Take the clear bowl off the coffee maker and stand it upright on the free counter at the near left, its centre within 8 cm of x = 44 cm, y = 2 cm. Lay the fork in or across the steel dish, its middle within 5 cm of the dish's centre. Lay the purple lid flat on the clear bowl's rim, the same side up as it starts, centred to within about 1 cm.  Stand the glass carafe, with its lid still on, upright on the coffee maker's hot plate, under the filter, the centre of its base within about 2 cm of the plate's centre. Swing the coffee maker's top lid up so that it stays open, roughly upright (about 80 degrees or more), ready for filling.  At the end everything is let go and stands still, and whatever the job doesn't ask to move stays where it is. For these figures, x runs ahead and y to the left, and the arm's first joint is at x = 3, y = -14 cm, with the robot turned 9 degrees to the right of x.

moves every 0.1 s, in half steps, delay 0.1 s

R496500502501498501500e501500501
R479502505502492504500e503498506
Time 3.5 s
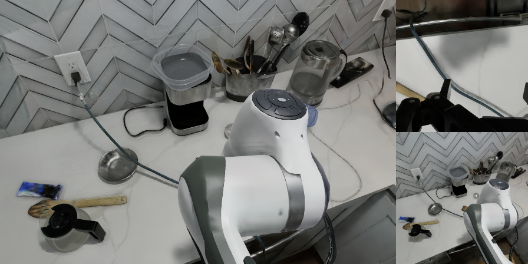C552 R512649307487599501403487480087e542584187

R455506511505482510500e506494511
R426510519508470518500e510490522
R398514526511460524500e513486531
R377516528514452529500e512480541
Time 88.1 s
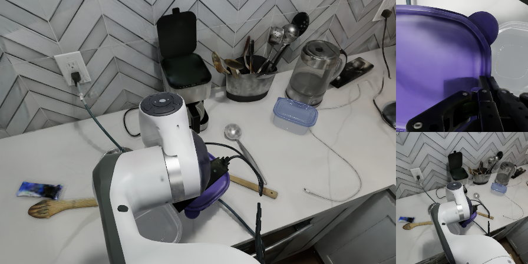C552 R482667323499600501426500433005e521576210

R477476484498514496495
R478476485498512496495
R482478487497510497494
R485478487497510497495
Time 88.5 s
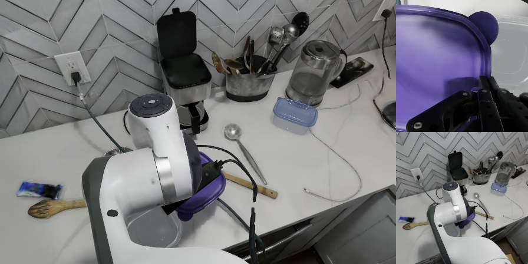C552 R479666322499600501423500436005e521576210

R485478487497510497495
R487478488497508497495
R488480489497508497495
R492480490497506497495
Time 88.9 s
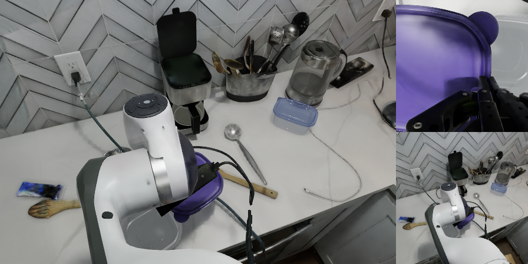C552 R477666321499600501421500438005e520576210

R495480490497506497495
R497482492
R497482492
R498484493
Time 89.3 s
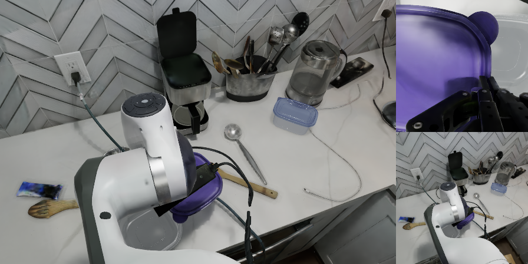C552 R476665320499600500421499439005e520576210

R501488496
R503494497
R504498498
R506500500
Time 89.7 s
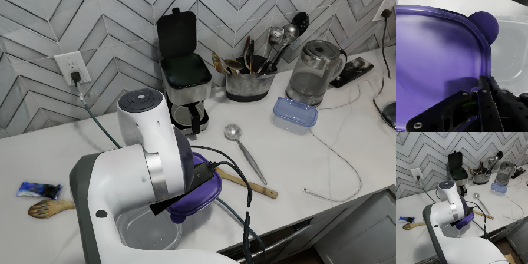C552 R476663320499600499420499440005e520576210

R506500500
R504500501
R504500501
R504502501
R504502501
hold
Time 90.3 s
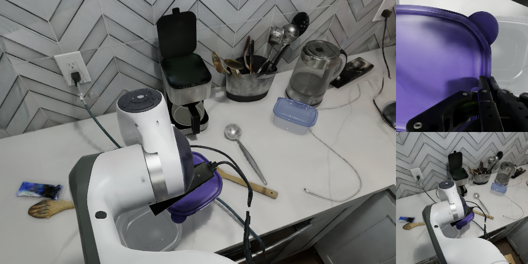C552 R476663320500600500420500440005e520576210

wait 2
R487510488
R472518477
R450528463
R434536451500500503495
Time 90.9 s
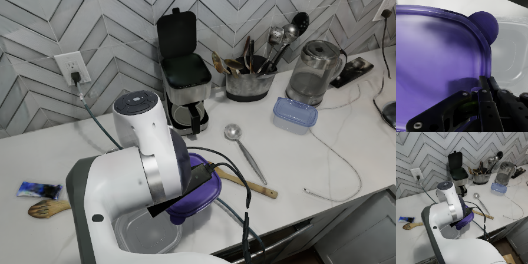C552 R475664318501600499420500440005e520576210

R425536448500502506495
R423538448500502508495
R423540448502504510495
R427538452502504510495
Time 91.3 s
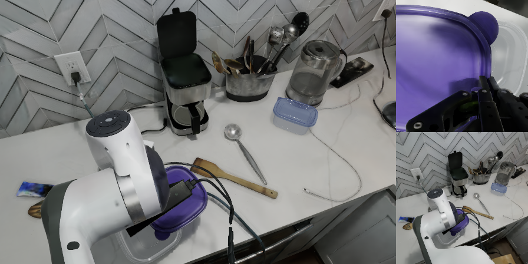C552 R465669310502600498420500440005e519576208

R427542452500504508495
R431542456500504508495
R435542462500504508495
R448534474500502508495
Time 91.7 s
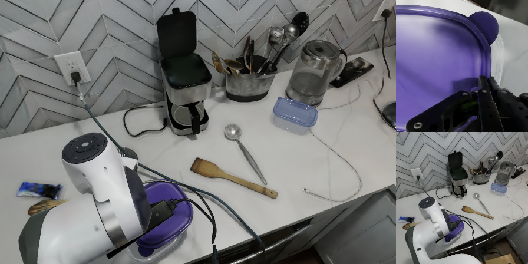C552 R455675302501600498419500441005e519577207

R458536484500502508495
R466538490498502509495
R469538493498502509495
R473538494498502509495
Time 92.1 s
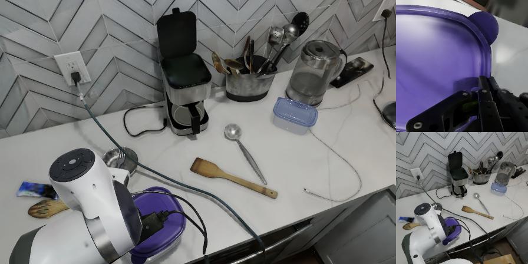C552 R452679299501600499419500441005e518577207

R476534497498502509495
R479532500498502509495
R480526501498502509495
R480524501498502509495
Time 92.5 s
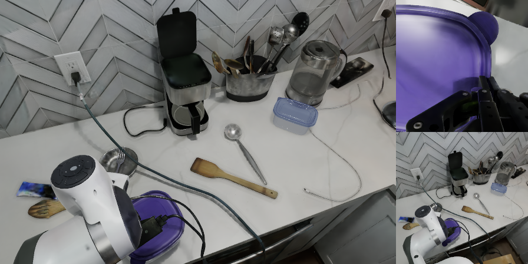C552 R451683299501600499419500441005e518577208

R482526502498502509495
R483524501499502507495
R483520501499502507495
R483514501499502507495
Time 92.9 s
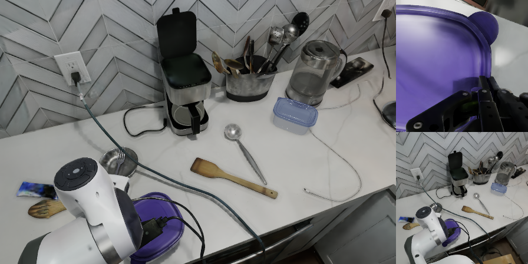C552 R450685298501600498419500441005e518576210

R485510502499500507495
R483508504499500507495
R487508502499500507495
R492506500
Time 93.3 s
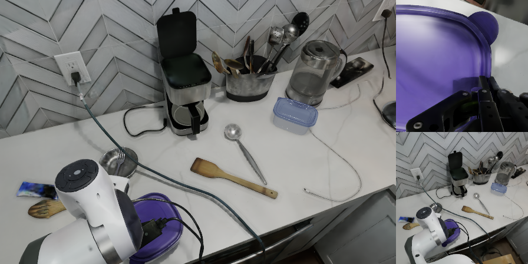C552 R449686299499600499419498442005e518576211

R494504500
hold
hold
hold
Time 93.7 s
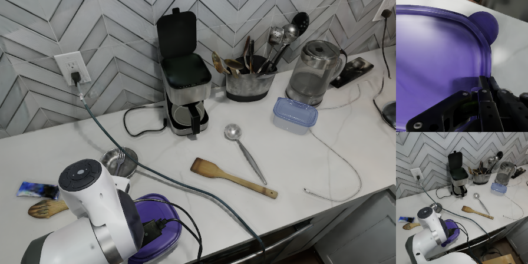C552 R448687299497600498418497442005e518576212

R501498499500498500514
R501498499500500500512
R501498499500500500511
hold
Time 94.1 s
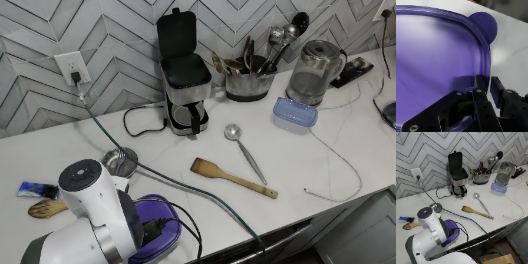C552 R448687299497600498419496442017e518576212

hold
hold
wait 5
R503480500500500500505
R503462500500500500505
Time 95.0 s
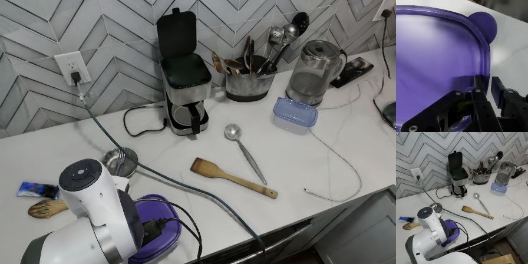C552 R448687299497600498419496442018e518576211

R509424502499500499519
R512394505500500497515
R516372509500500497528
R519366512500500497518
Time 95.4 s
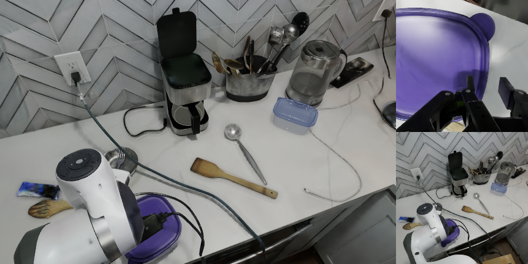C552 R449678300496600498419496442037e519577208

R520388510500500497523
R519410509500500497515
R516448506498500496505
R513474504
